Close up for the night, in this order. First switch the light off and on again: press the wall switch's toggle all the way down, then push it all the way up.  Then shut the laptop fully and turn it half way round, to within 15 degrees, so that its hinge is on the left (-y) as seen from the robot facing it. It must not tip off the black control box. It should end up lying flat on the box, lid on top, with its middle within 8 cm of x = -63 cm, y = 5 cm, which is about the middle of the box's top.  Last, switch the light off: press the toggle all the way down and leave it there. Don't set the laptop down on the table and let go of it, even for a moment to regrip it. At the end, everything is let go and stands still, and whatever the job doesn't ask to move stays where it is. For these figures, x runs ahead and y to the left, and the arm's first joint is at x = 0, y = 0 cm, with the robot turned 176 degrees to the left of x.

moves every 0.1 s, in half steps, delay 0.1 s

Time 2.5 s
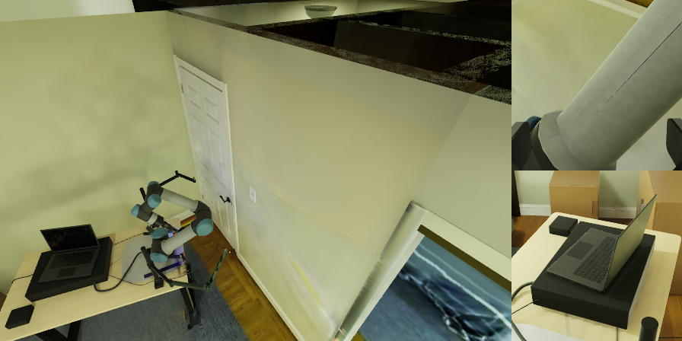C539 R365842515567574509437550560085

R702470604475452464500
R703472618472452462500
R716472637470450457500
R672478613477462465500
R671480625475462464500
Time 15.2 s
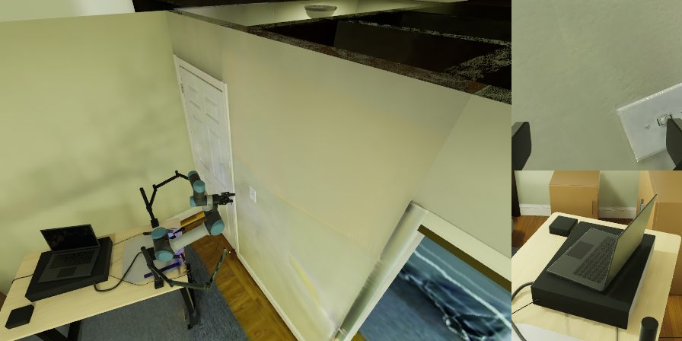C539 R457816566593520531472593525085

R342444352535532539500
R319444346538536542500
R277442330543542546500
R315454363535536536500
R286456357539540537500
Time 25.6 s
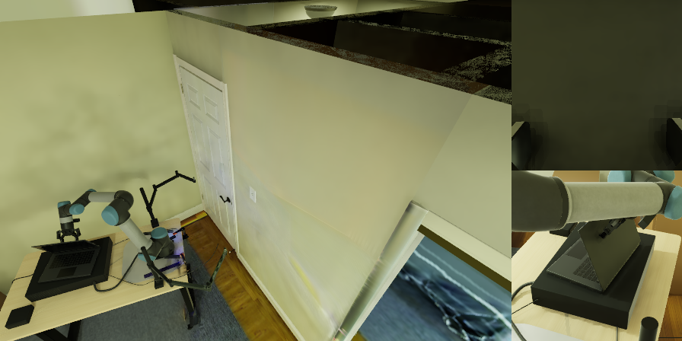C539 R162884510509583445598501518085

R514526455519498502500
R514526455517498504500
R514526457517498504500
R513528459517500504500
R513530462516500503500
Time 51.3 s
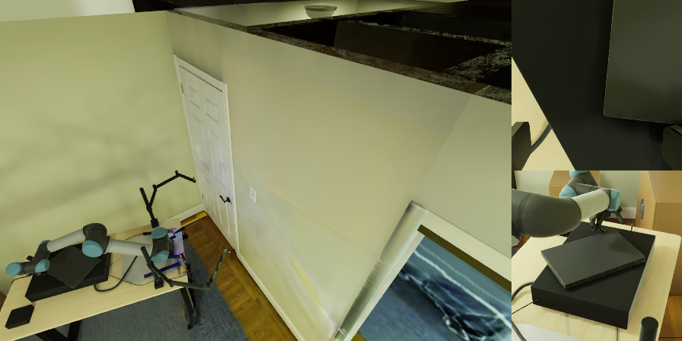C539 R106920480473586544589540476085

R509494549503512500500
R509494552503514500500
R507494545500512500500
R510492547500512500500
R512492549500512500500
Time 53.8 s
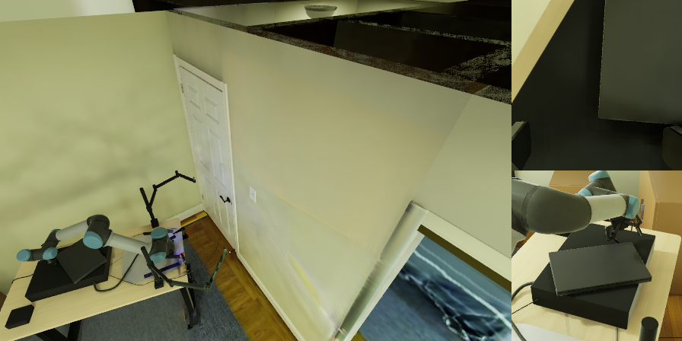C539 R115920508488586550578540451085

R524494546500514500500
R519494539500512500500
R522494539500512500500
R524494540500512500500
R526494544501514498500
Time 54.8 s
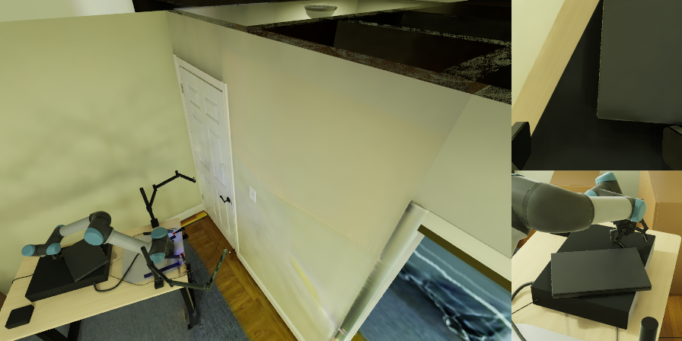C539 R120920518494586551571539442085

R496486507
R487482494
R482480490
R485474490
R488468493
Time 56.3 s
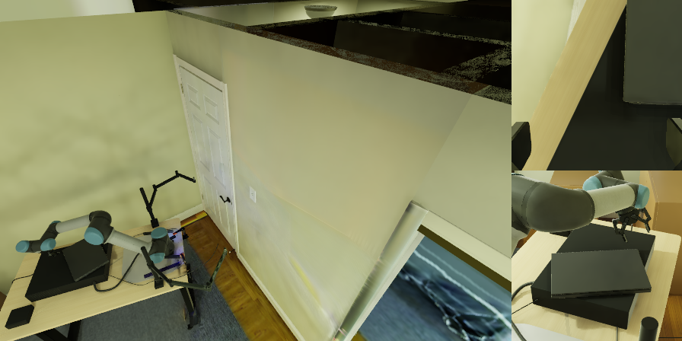C539 R118909518496586551570539440085

R501486498
R501488498
R501492498
R500496500
hold
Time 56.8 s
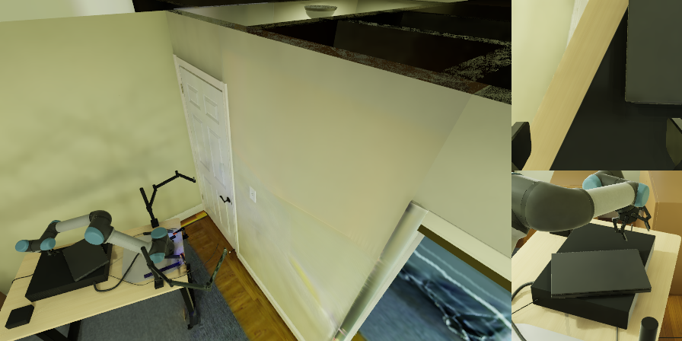C539 R118907518496586551570539440085

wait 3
R502504507500504500500
R508510525497514497500
R521516551494528495500
R537524585491548492500
R554532614488566490500
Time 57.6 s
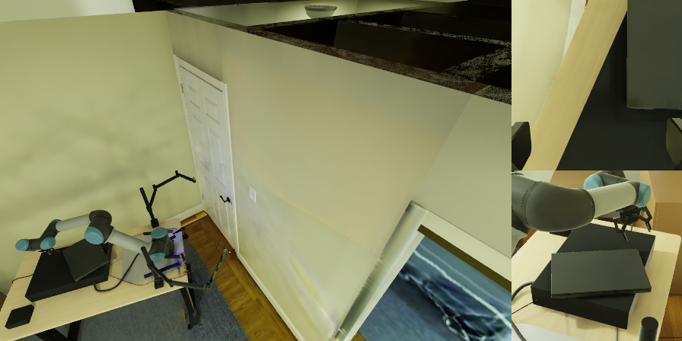C539 R119907519497586551568539438085

R573536638486586486500
R593536654486600483500
R610532663488614480500
R624526664491622477500
R633516656495628475500
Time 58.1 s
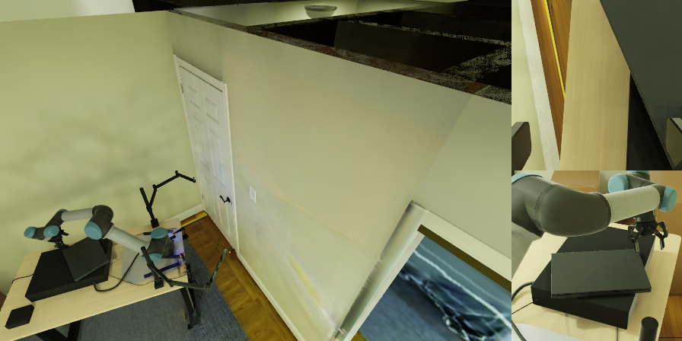C539 R131911541525589539534529411085

R636506646499628470500
R633496628503622468500
R624486610504614467500
R611482591505600468500
R591482572506582471500
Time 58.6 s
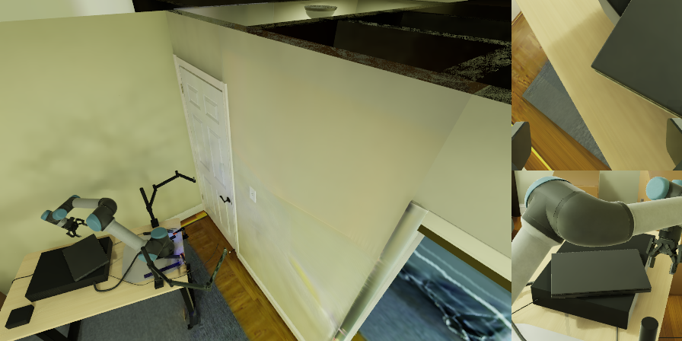C539 R150911562554583512478528407085

R567488550505560478500
R543494533503540484500
R524500518502524491500
R512502510499512494500
R506506505500506497500
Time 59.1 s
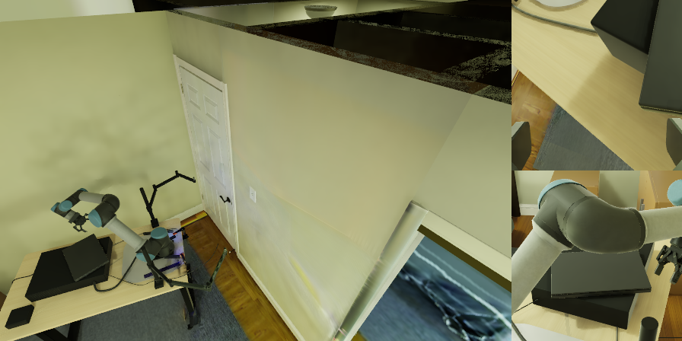C539 R160908569564577497455534417085

R502506504
R500506503
R500506503
R502506501
R500504500
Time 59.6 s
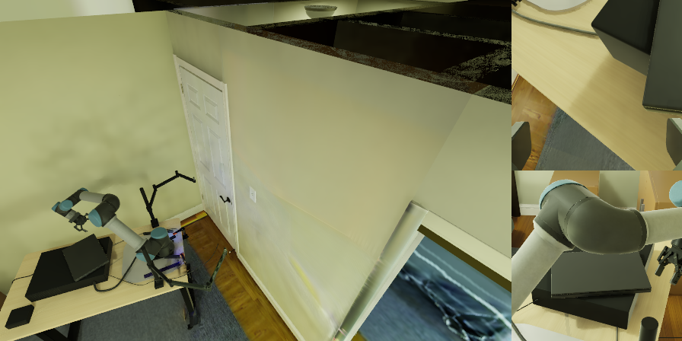C539 R160909569564576495453534419085

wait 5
R500512500
R501524498
R503534500
R504544498
R504548498
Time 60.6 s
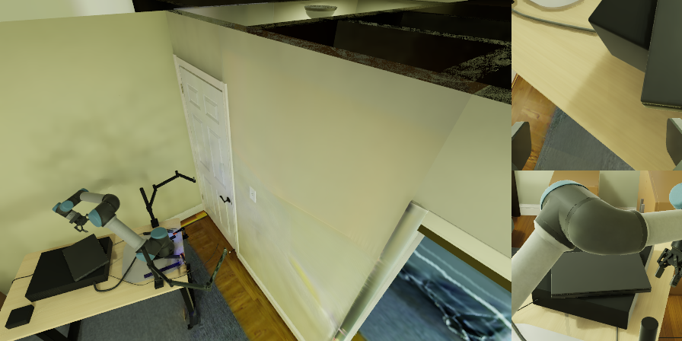C539 R160911570564577495453534419085

R504550498
R504550498
R505550497
R507540495
R509528492
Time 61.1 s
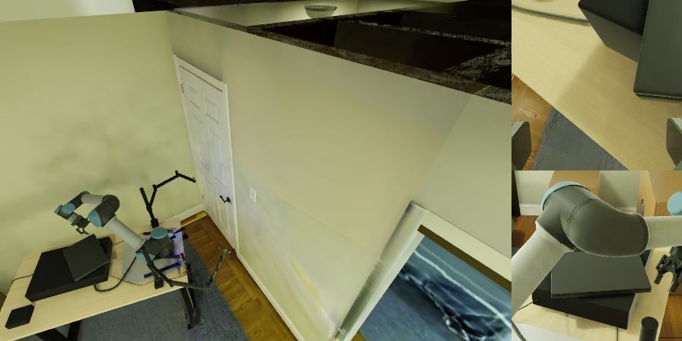C539 R161918569564577495453534419085

R512518489
R513510487
R513504487
R513500487
R515496489500502500500
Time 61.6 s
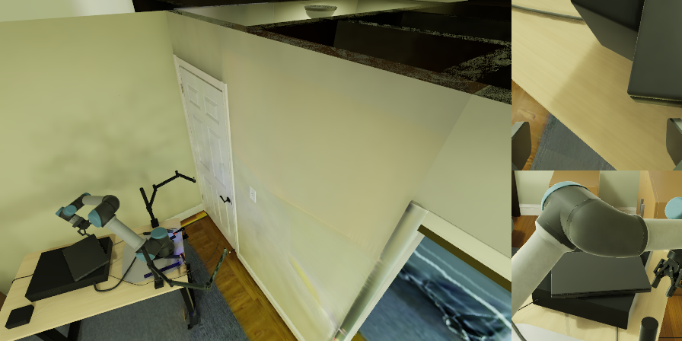C539 R162922568565576495453534419085

R516494490
R519494490500504500500
R520494491500506500500
R529494490500508500500
R536492488500510500500
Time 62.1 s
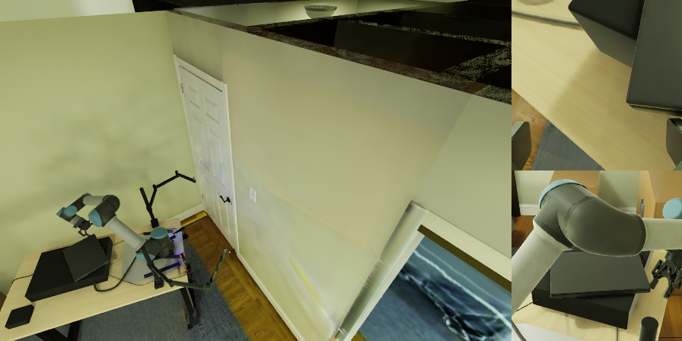C539 R164922567564576494452534419085

R533492488500508500500
R537492486500508500500
R540492486500508500500
R533492488500508500500
R537492486500508500500
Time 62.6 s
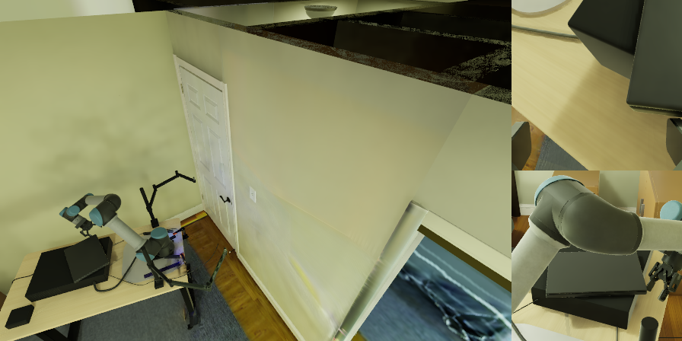C539 R169922566564576491449534421085

R538492485500510500500
R531492487500508500500
R536492485500508500500
R538492485500510500500
R533492485499508502500
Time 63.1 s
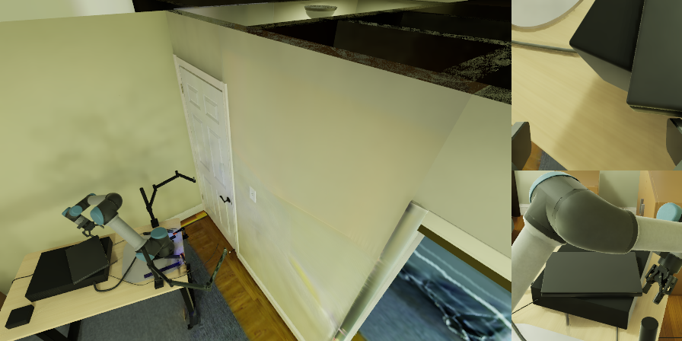C539 R174922565564576489445535424085

R536490485499508502500
R538490482499510502500
R531490484500508500500
R534490484500508500500
R536492481500510500500
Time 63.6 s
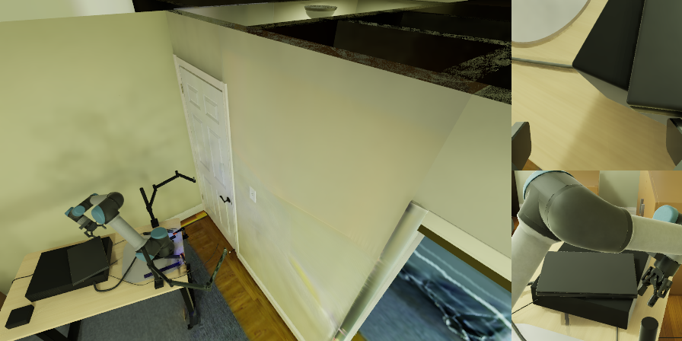C539 R179922563563576486442535426085

R530492486500508500500
R532492483500508500500
R536492481500510500500
R532492483498508499500
R535492480497508500500
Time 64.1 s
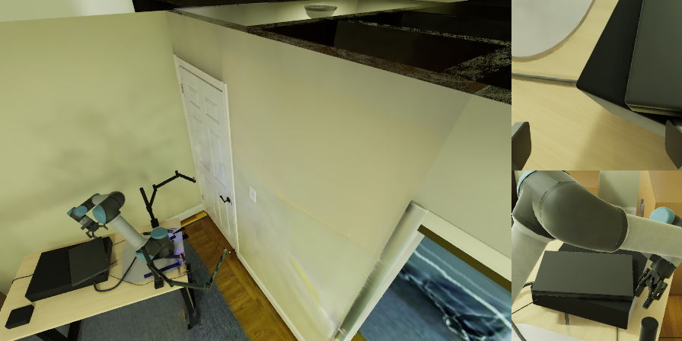C539 R183922561562576483438535429085

R539494478497510500500
R531494481499508502500
R535494480500510500500
R538494479500510500500
R531494481500508500500
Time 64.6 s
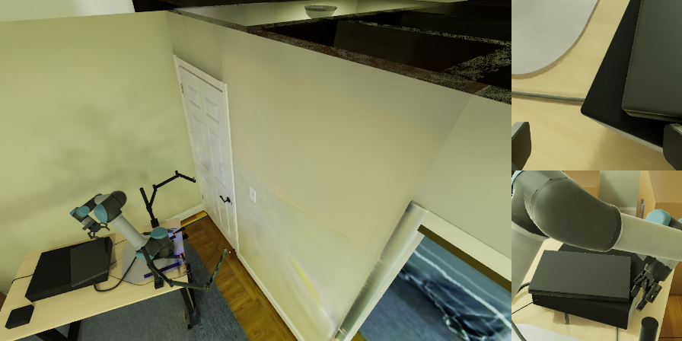C539 R188922558561576480435534432085

R535494480498508499500
R536494478498510499500
R531494481500508500500
R533494478500510500500
R535494477500510500500
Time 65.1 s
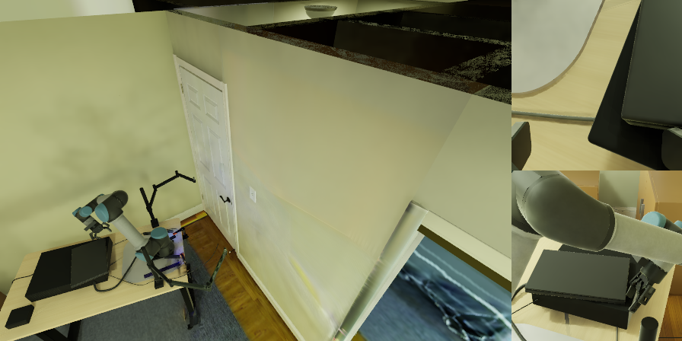C539 R193922556561576477432534435085

R540494473500510500500
R533494478500508500500
R535494477500510500500
R536494475500510500500
R538494472500512500500
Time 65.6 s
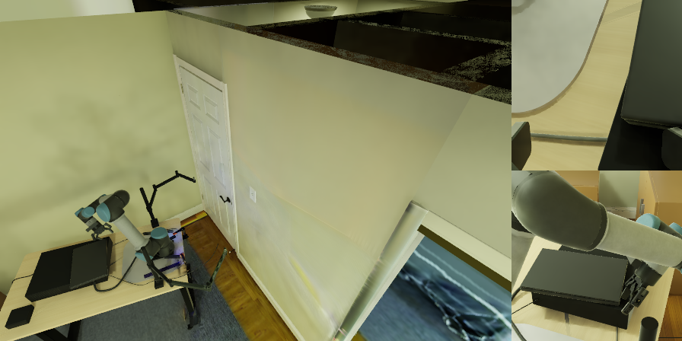C539 R198922553560576475429535438085

R530496476498510499500
R532496474497510500500
R534496474497510500500
R537494471499512502500
R530494476500510500500
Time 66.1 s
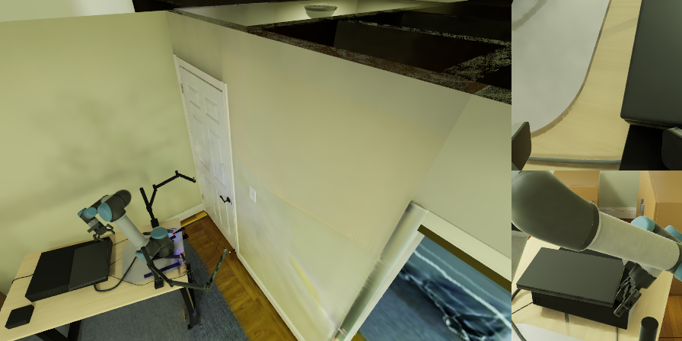C539 R202922550559576471427535442085

R533494473500510500500
R533496473500510500500
R537496468500512500500
R530496473500510500500
R531496471500510500500
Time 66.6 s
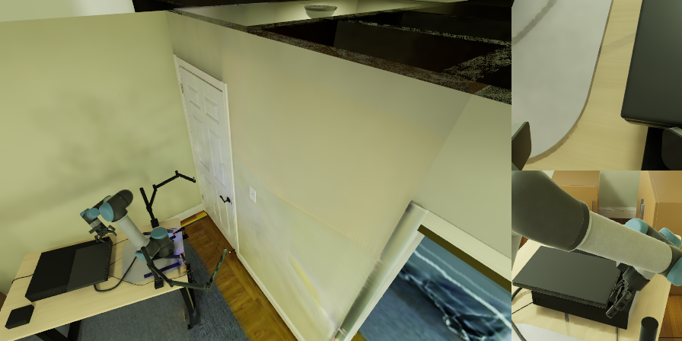C539 R207922546557576468423535446085

R531494471500510500500
R534494468499512502500
R529496474499510502500
R530496473499510502500
R533496470500512500500
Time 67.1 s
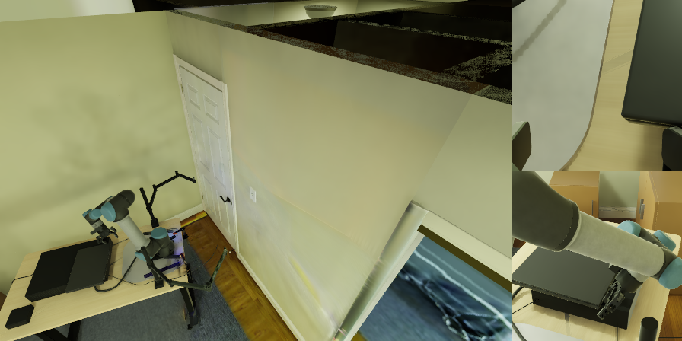C539 R211921543555576466421535450085

R527496473500510500500
R519490490498508499500
R508486506
R500482518
R498484522
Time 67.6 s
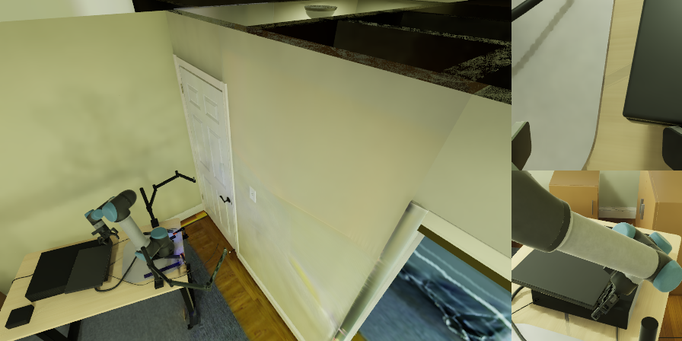C539 R214921540553576463418535454085

R496474520
R497466516
R498458512
R498450509
R498448506
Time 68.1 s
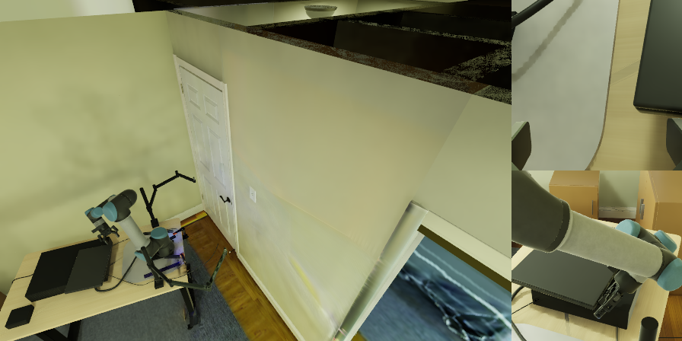C539 R214918543554575462418535454085

R498446506
R499444504
R499450504
R499462504
R499474504
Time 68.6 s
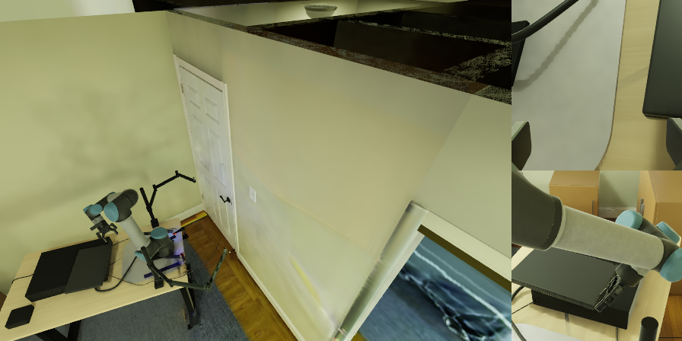C539 R214911543554575462418535454085

R500484503
R499490502
R499492502
R499496502
hold
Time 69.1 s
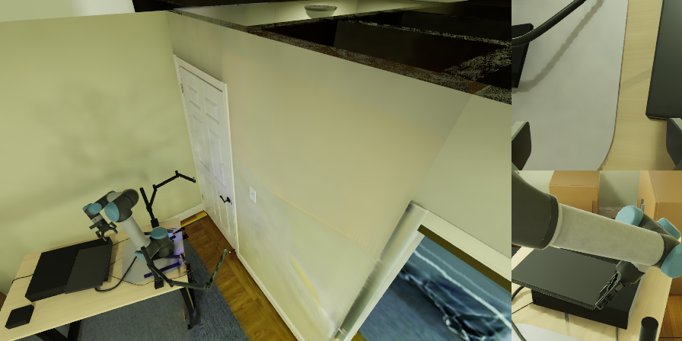C539 R214908544553575462418535454085

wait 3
R498504496500498503500
R496508486502494507500
R491514470501488514500
R488522449501480524500
R484528425502472535500
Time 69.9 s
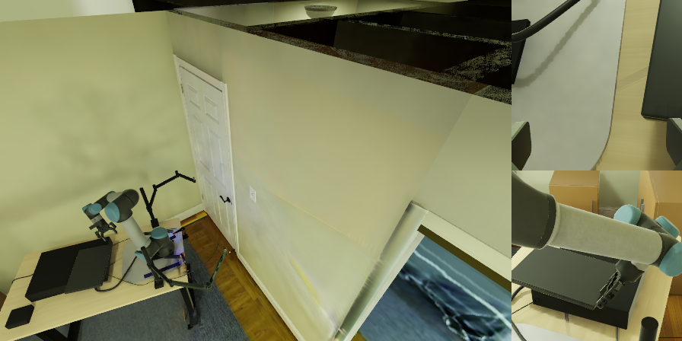C539 R213908543552577464418532453085

R482532402502464545500
R480534383501456552500
R483534364500448560500
R486530346499440567500
R495524330497432573500
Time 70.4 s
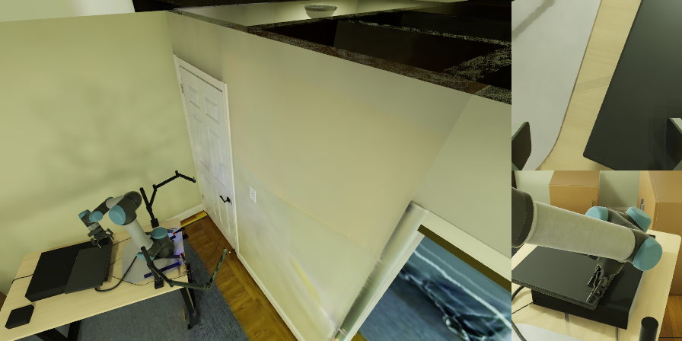C539 R210912531540587472422516440085

R503514316495428579500
R517504307492424582500
R532494301491420583500
R550482298490418585500
R567472302488418584500
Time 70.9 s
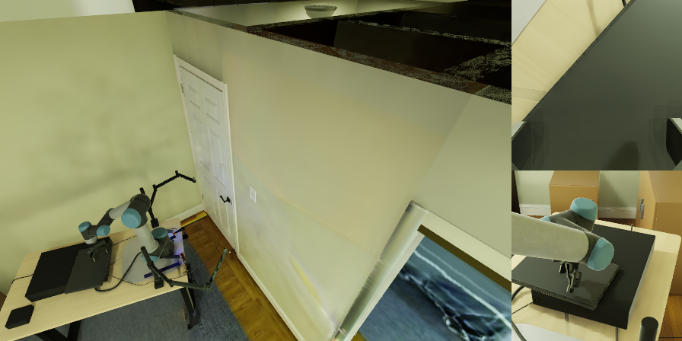C539 R210914502507598480452486413085

R585464308487418582500
R602456320485420578500
R613452334486424574500
R620448350484430570500
R622450370485436563500
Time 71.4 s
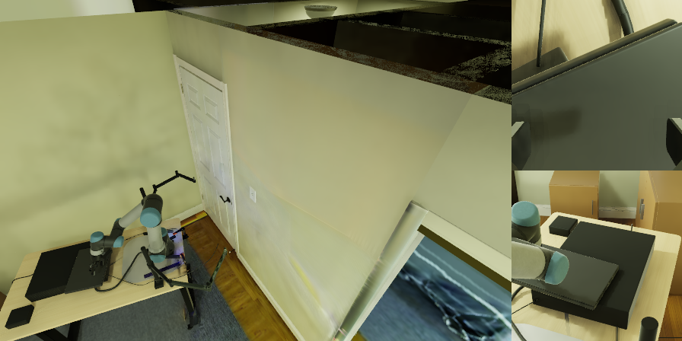C539 R221909474476592470501469405085

R619452390485442555500
R609458411487450547500
R594466433489460538500
R572476453493472528500
R550486471496482517500
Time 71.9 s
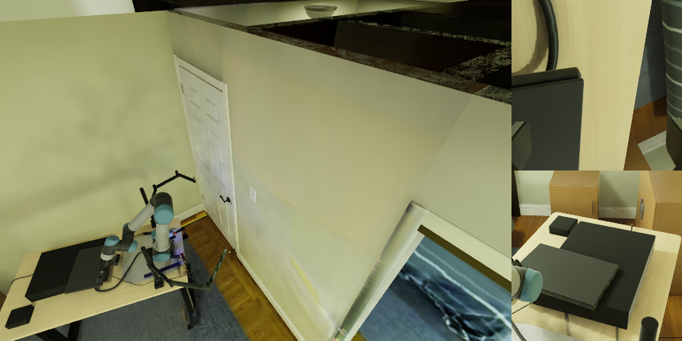C539 R236902459463581456535468412085

R531494484497490510500
R518500491499494504500
R511502496
R508504496
R507504498
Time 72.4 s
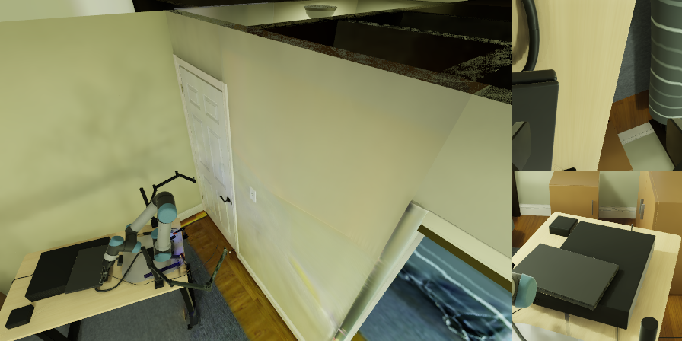C539 R241899455460577451544470415085

R507504498
R504504498
hold
hold
hold
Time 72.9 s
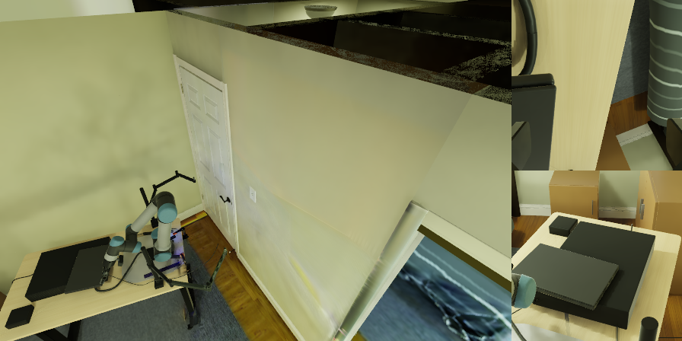C539 R242900455460578451544470416085

hold
R499512502
R499524502
R499536502
R499542502
R496546502
R496548502
R496550502
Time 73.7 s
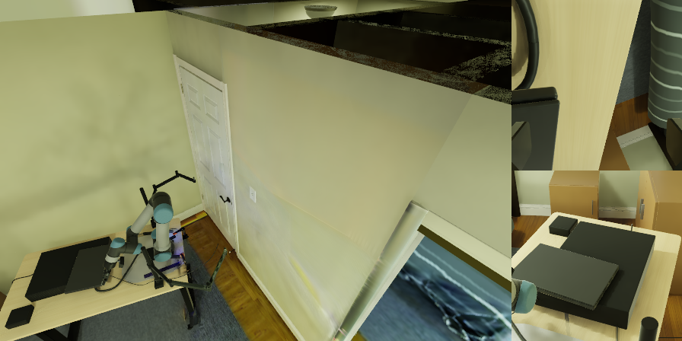C539 R242905455460578451544469416085

R497550503
R497550503
R497550503
R497550503
R496550502
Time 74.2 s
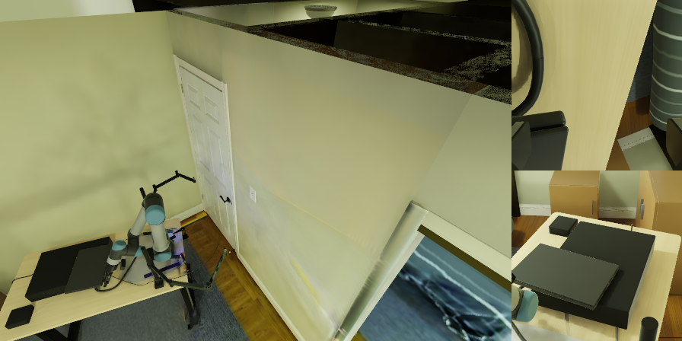C539 R242912455460578451544469416085

R496550502
R496548502
R497538503
R494526501
R490514500
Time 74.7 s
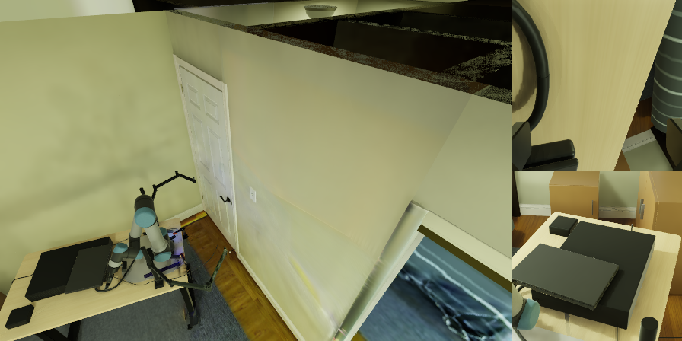C539 R242919455460578451544469416085

R486506499
R484502497
R481500498
R480498496
R478498495500502500500
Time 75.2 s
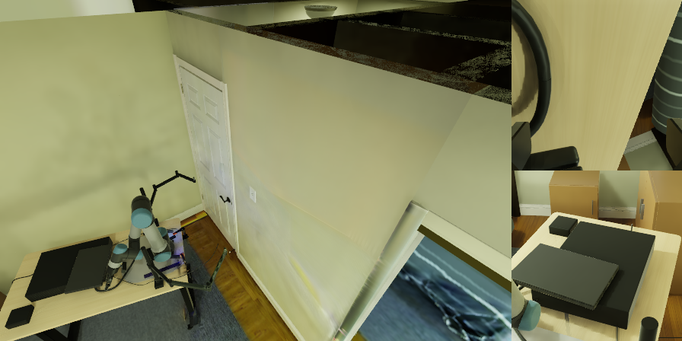C539 R240921455461578451544469416085

R477498494500504500500
R477498494
R475498492500506500500
R470498489499510502500
R463498485499512502500
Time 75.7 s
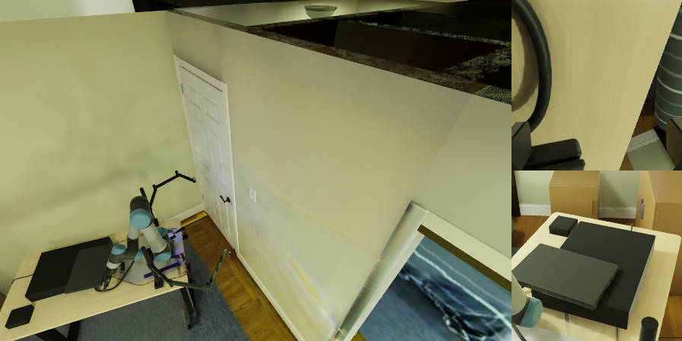C539 R238921454460578452543469415085

R467496486499510502500
R461496484499512502500
R457494483499512502500
R463494485499510502500
R460494485500512503500
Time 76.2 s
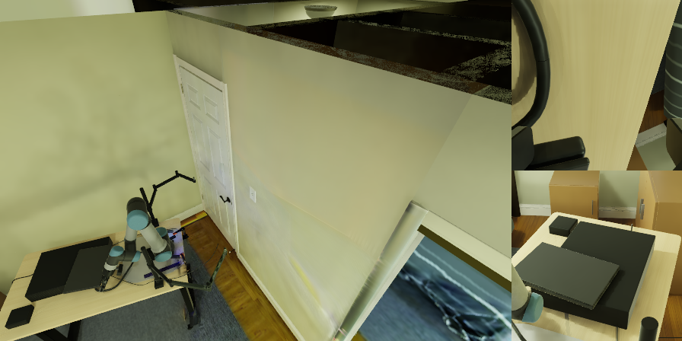C539 R234922452458578454538469413085

R457494486500512503500
R463494488500510503500
R459494487500510503500
R456494487499512502500
R462494489500510500500
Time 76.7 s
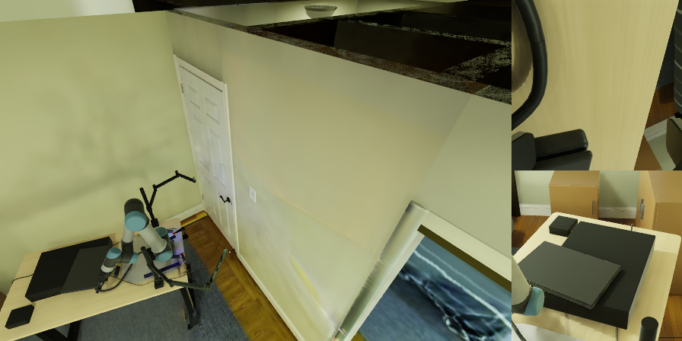C539 R229922450455578456533469411085

R458494488500512500500
R455494489500512500500
R461494491500510503500
R458494491500512503500
R455494489500512503500
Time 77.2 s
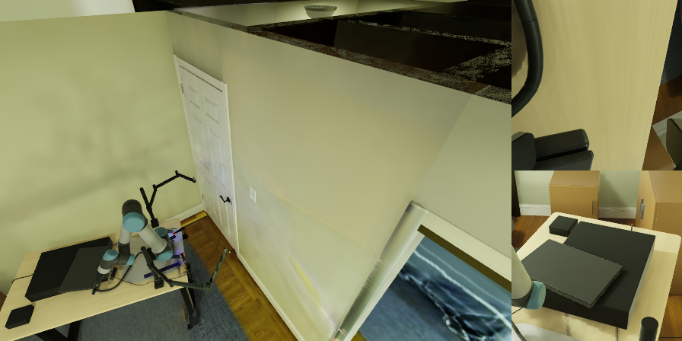C539 R224921448453578459528469409085

R461494491500510503500
R458492491499512502500
R455494492499512502500
R461494494499510502500
R457494493500512500500
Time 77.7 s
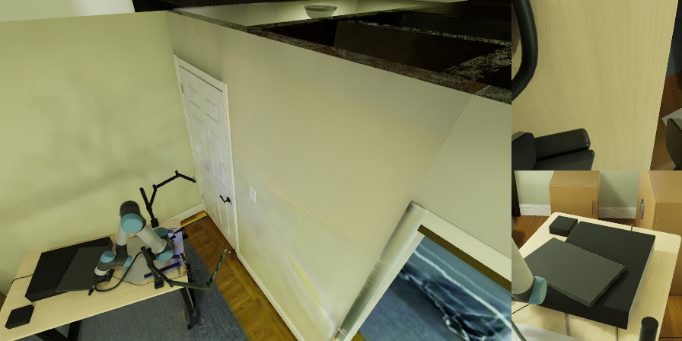C539 R219921447451578461524469408085

R454494493502512501500
R461494494502510501500
R458494494500512503500
R455494494500512503500
R461494497500510503500
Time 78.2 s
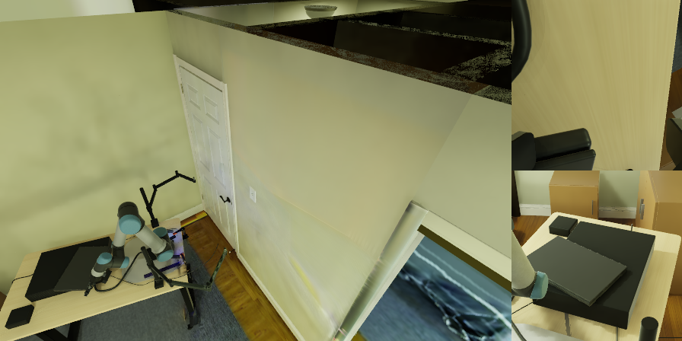C539 R214921446449578464519469407085

R457494496499512502500
R454494496499512502500
R458494497500510500500
R456494497500512500500
R453494497502512501500
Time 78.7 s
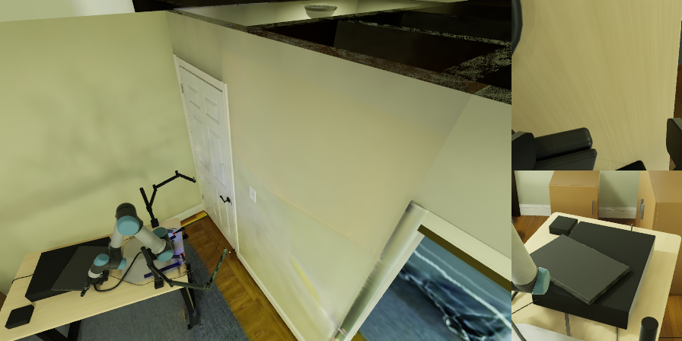C539 R209921445447578466514469406085

R460494498502512501500
R457494498500512503500
R454494499500512503500
R460496498500510503500
R456494500499512502500
